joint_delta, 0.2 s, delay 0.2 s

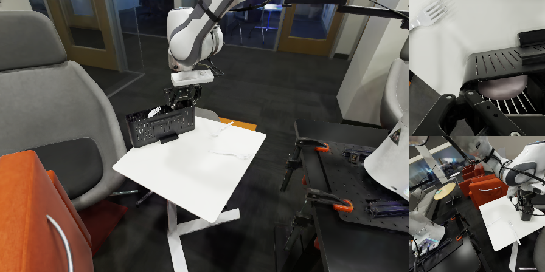R joints -23 47 1 -97 0 144 33, 618 -245 89, -1 2 -100, 83 55 1, 63. Camera 409 478 536, 13 -79 -60, -98 -19 3

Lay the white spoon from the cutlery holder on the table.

R514518486512494517520501
